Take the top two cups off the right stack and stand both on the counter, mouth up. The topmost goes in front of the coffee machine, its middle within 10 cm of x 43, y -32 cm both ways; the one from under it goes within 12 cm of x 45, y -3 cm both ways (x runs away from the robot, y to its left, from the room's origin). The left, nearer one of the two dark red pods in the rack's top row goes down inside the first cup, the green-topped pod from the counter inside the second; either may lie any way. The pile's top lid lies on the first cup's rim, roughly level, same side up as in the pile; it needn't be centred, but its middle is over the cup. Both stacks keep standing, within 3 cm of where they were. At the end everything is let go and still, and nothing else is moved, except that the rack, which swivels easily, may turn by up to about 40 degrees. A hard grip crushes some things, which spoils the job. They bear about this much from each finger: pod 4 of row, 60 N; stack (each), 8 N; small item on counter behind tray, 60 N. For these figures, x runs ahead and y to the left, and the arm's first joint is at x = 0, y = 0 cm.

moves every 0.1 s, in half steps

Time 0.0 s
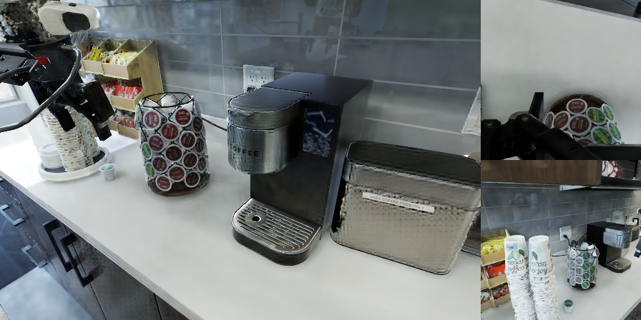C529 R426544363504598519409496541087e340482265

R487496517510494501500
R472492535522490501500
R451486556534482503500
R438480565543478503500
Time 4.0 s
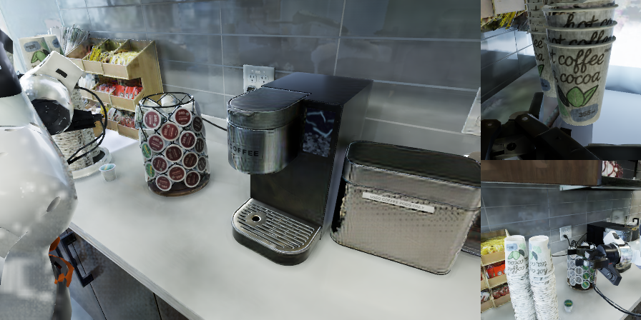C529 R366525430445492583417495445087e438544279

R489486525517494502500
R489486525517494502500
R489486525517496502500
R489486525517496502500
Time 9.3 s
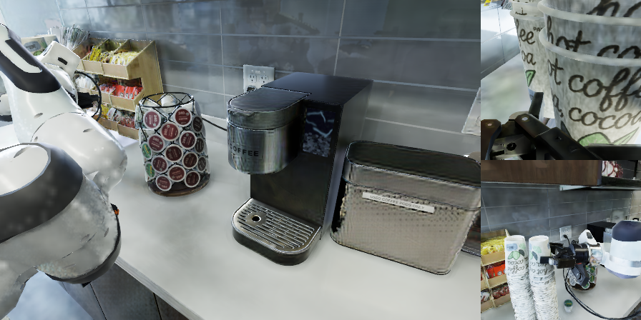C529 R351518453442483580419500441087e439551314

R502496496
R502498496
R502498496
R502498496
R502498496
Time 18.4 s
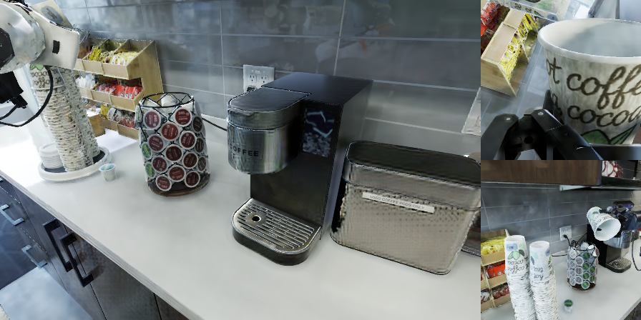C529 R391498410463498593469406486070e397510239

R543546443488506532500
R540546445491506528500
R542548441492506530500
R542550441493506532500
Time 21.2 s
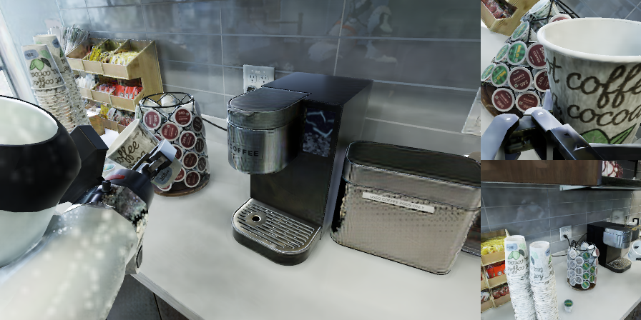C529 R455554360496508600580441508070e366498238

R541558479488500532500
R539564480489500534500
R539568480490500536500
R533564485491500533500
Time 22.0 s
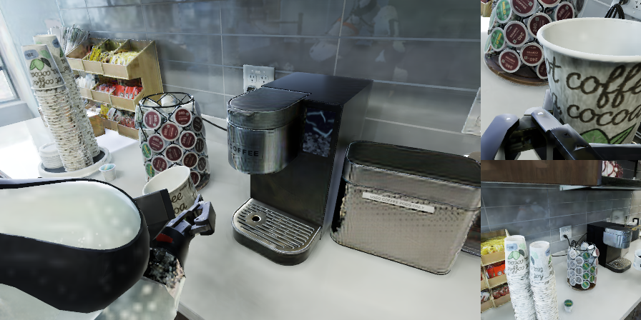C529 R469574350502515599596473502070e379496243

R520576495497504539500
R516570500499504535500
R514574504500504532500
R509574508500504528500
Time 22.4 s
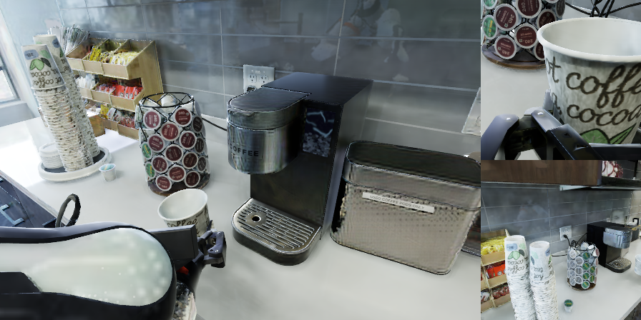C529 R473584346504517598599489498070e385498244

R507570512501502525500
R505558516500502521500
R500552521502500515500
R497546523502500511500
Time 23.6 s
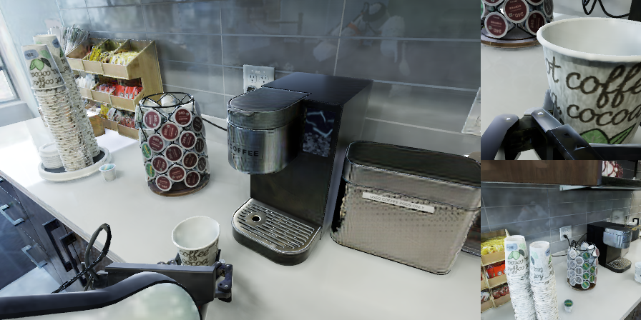C529 R476598344506518598600500494070e393504243

R487520530
R486520529
R486520529
R485518527
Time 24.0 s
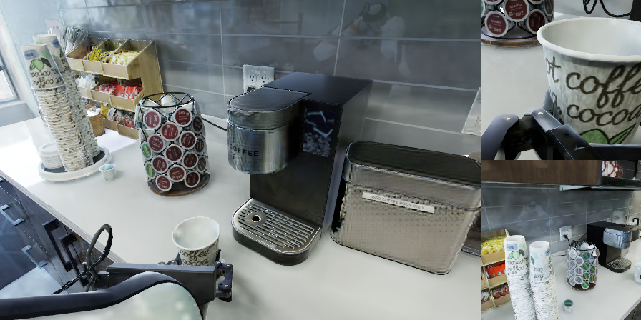C529 R475599345505519598600500495070e394505242

R489516525
R491510517
R495504507
hold
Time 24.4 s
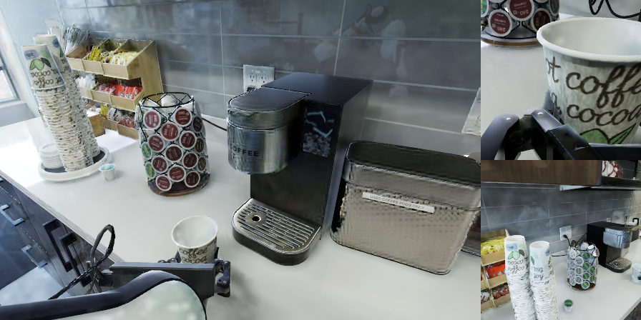C529 R474601348503517599600500497070e396508241

hold
R500498496
R500498496
R500498496
R500498496
R500498496
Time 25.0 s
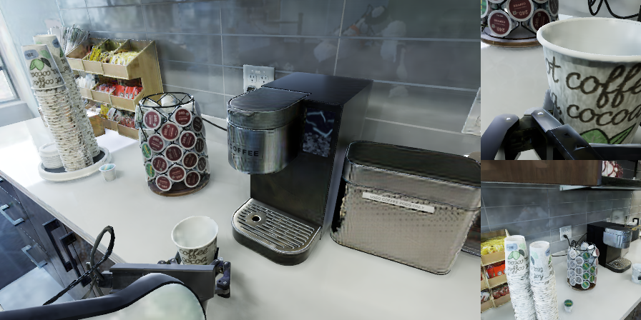C529 R474601348504517599600500496070e396508240

hold
hold
hold
hold
R497498502498498501517
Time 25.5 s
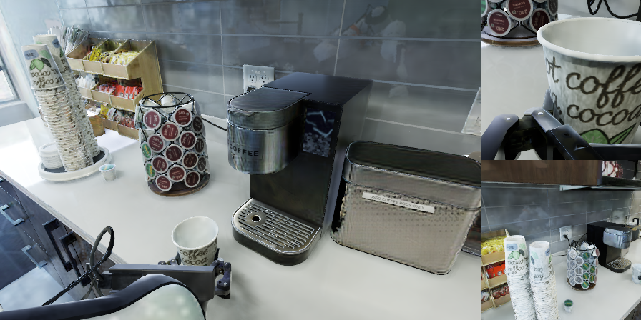C529 R474601347504517598600500496071e396508240

R497498502498498501517
R497498502500498500516
R497498502501500502507
R497498502
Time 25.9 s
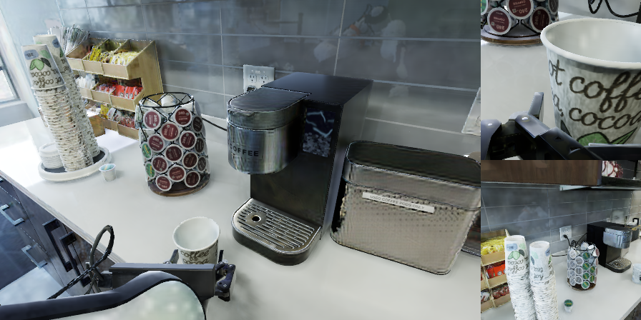C529 R474600347504518598600499496087e396507241

R497498502
R497498502
R497498502
hold
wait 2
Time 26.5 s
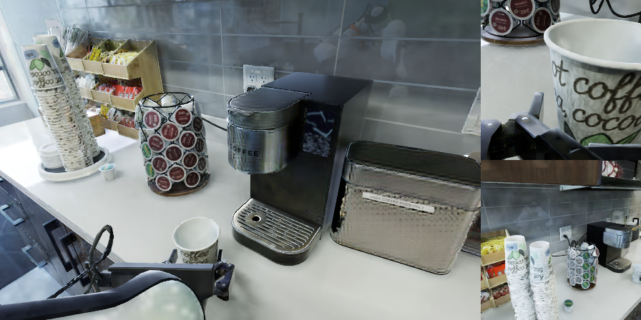C529 R474600348503518598600500497087e395507241

R501476469
R500456440
R497416423501496490500
R494390418500492479500
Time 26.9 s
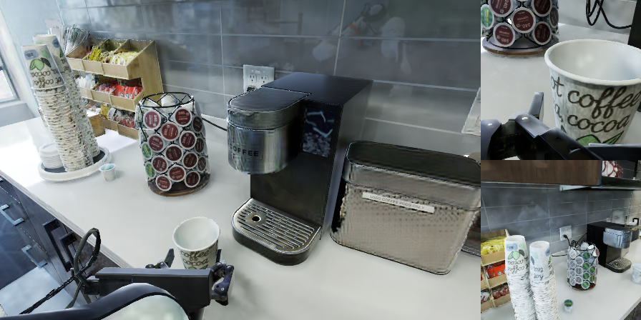C529 R474592341503514599600498497087e390504240

R490368446499486466500
R487360473497482458500
R481366499497480451500
R477376513499480445500
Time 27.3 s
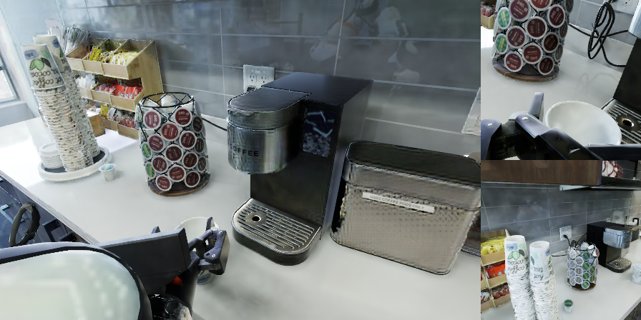C529 R472570337498511599598479504087e377496242

R469396522504482442500
R459410526507484440500
R447428533512488440500
R440438539514488441500
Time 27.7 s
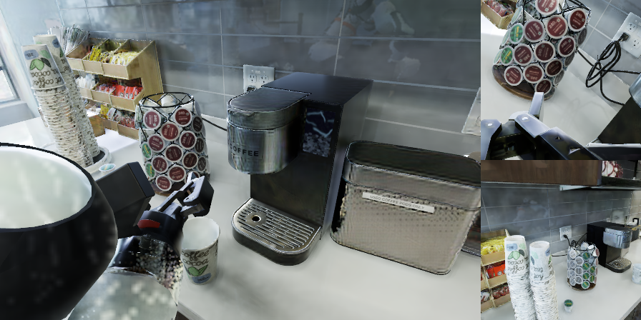C529 R466556342492511599588454512087e370493244

R434446545520490442500
R431452549523492443500
R451464535520498454500
R453466539521500456500
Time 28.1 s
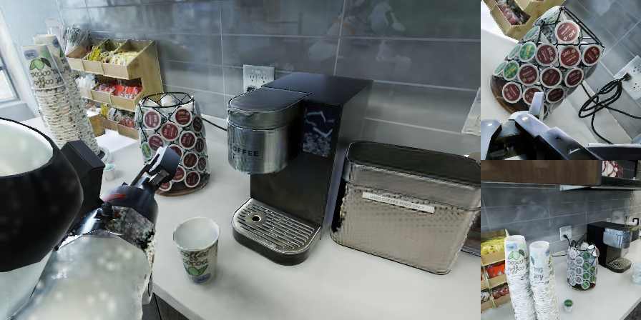C529 R455551349486506599574434514087e365495240

R451466542521500453500
R461470536518502459500
R455468542519502457500
R453466546520500454500
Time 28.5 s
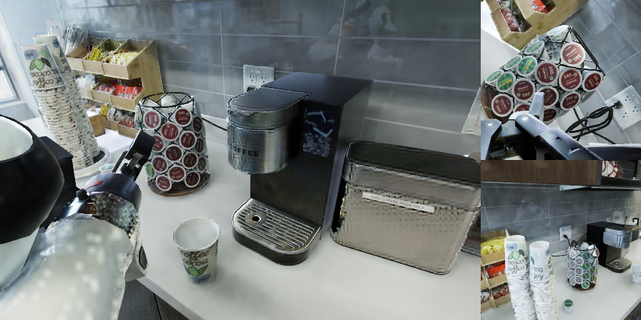C529 R446548356483502599560420512087e362499236

R460470539518502459500
R457468541520502458500
R453466546522502455500
R460470539519502461500
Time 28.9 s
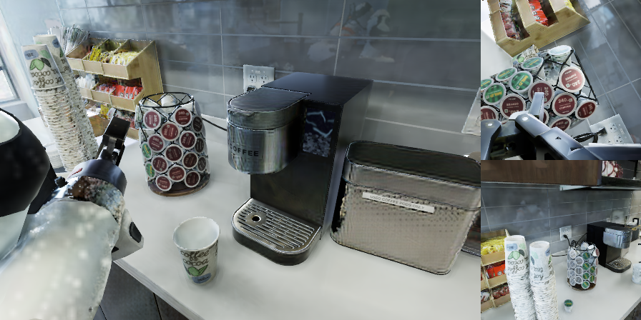C529 R438546362479498598544410507087e361503233

R456468544520500458500
R453466550520500454500
R461468545518502459500
R457468550520500458500
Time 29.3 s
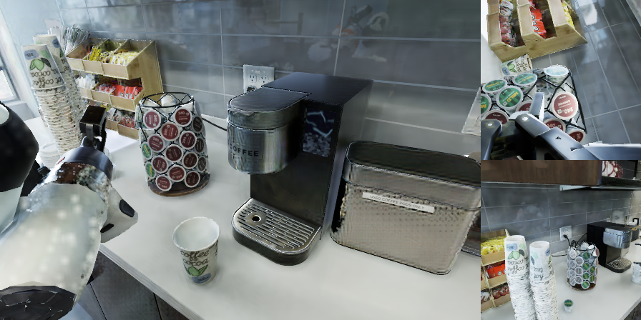C529 R429543369475495597526404502087e361508230

R452466553521500456500
R461470545519500461500e523534480
R456468548520500458500e528532481
R451468551521500456500
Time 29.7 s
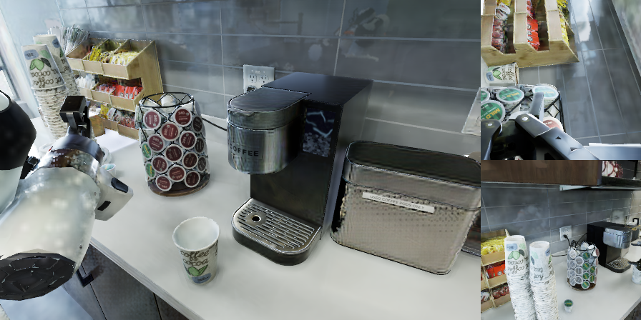C529 R420540376471492595509401495087e364511228

R460472544516502460500
R456470548518500459500
R451468551521500456500
R460470544519500461500
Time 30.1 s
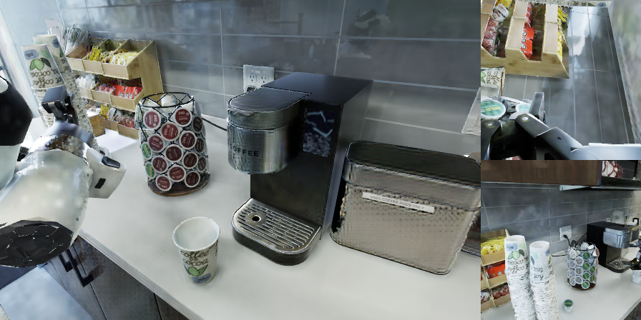C529 R412538383466492594491401488087e369513227

R455470549520500458500e553526495
R451468551521500456500e558522501
R460472544517500462500
R456474548518500459500
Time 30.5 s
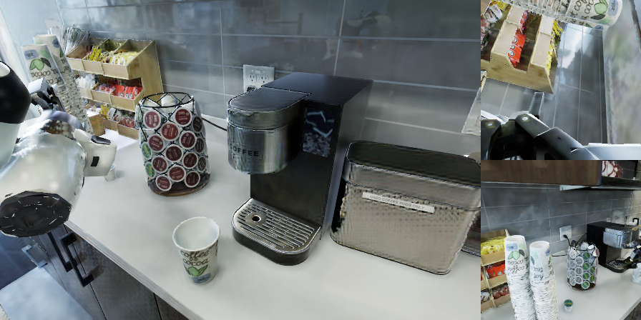C529 R403535389461492592474405481087e376515228

R453472555522500455500
R463474544519502461500
R457472550523500459500e579520517
R456470555525500456500
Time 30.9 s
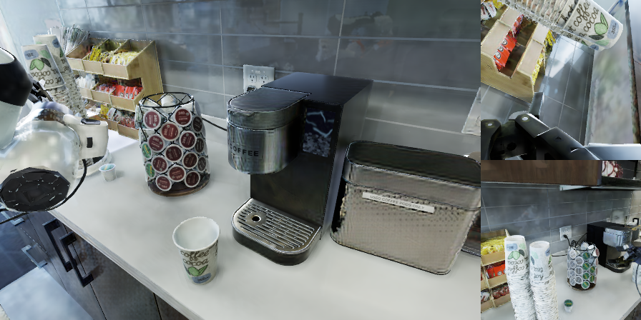C529 R395533396457492590458414472087e386516230

R470472545523502464500
R470472552524502461500
R468468560528502456500
R481470548524504465500
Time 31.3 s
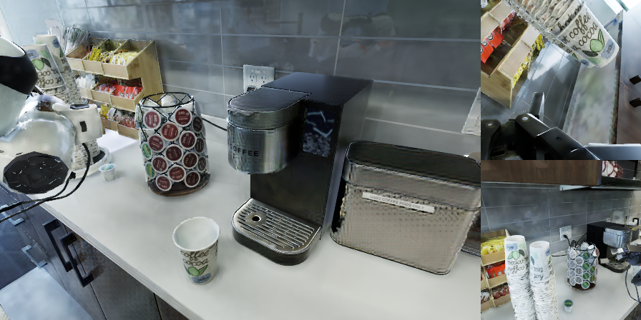C529 R387532403453491588444426463087e397517235

R475470556526502464500
R473472562530504460500e596516567
R469472571537504456500e605518582
R466476577538502453500
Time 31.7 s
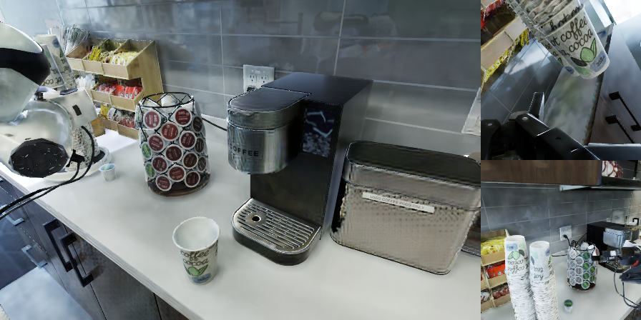C529 R379528411450488586433443453087e409518244

R467480583539502452500
R469484587538502450500
R473486585536504454500
R478490577531504457500
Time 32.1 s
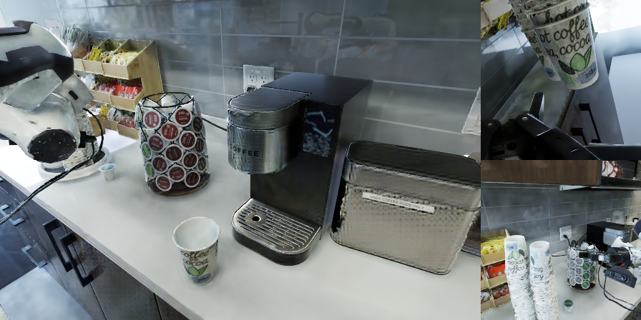C529 R371525421445483582424469443087e422519258

R484494569525506463500
R498500552516506472500
R503502545514506476500
R505504541512506477500
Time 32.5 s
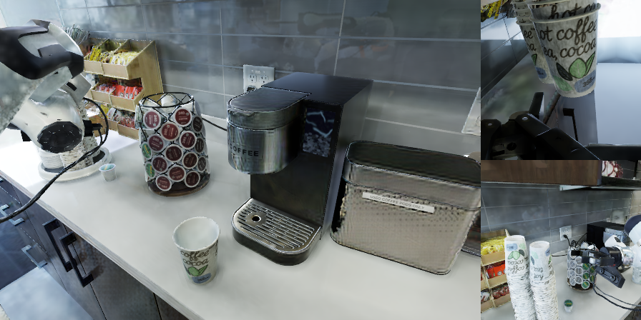C529 R367524426443482580422483440087e426518266

R504502539511506480500
R503502537511506482500
R500502537511506482500
R499504535509504483500
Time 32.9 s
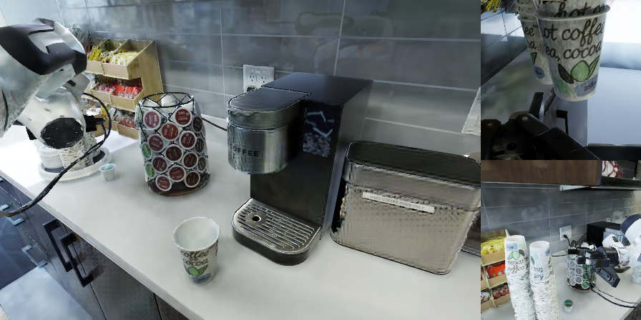C529 R366524429442482579421491440087e427517270

R501504534509504483500
R503504533510504485500e498478533
R505504529506504487500e497480527
R510504525506504490500
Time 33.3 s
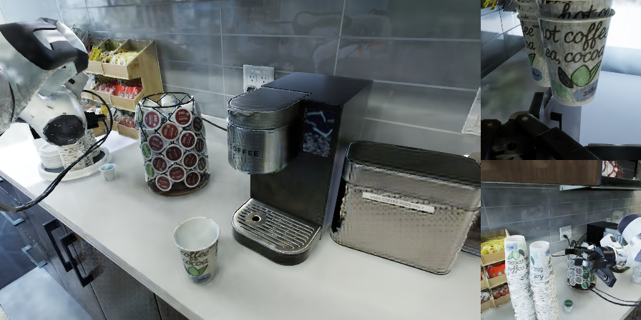C529 R364524431441482579421496439087e427516273

R510502522505504493500
R511500519503504494500
R510500517504504495500
R510500517504504495500
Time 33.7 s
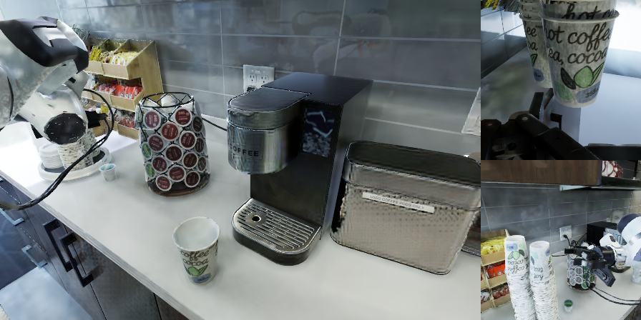C529 R365524432441483579420498440087e427515273

R508502514502504496500
R504502511
R503502505
hold
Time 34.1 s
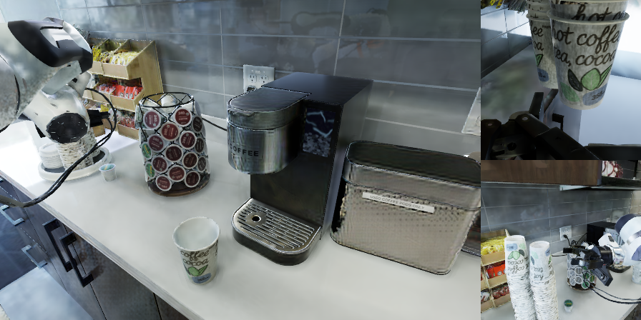C529 R366524434442483580419500441087e427514275

hold
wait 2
R487500517
R473498537
R459496553
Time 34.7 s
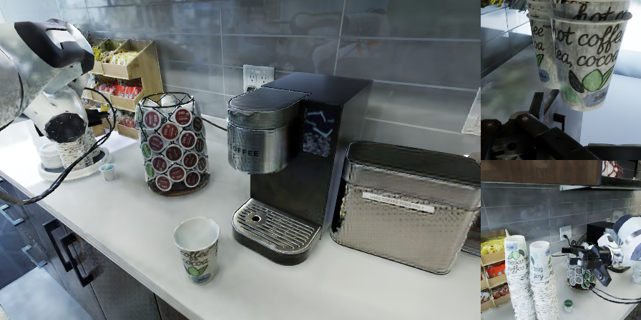C529 R364524436443482580419499442087e427513278

R451496567e476436583
R464498553e466432561
R469500550
R474502547
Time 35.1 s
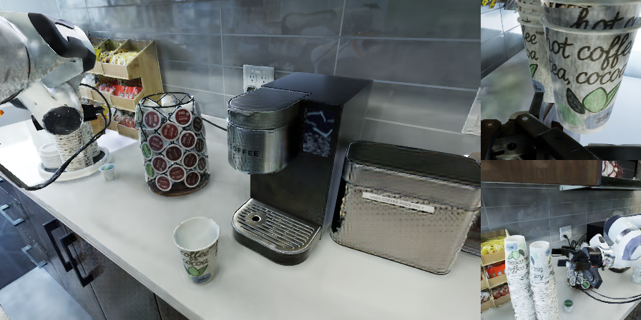C529 R358523443442482579419499441087e425507287

R477500543e442422543
R482502533e441428529
R485504530
R485506527
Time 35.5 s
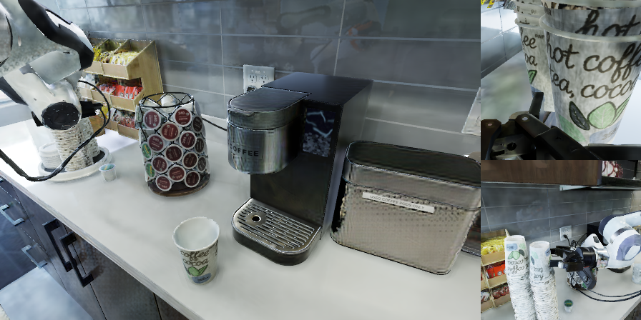C529 R355522448442482580419500441087e419499292

R488506523e439440522
R487504521e439442522
R489506520
R490508519
